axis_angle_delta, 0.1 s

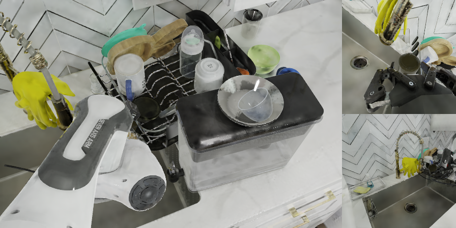R 614 370 113, 54 66 -52, 81 -23 54, 87. Camera 259 7 832, 51 27 -82, 46 -89 -1

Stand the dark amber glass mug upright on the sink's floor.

position: 0.4 0.0 -0.2; rotation: 0.78 -0.23 0.58 1.1
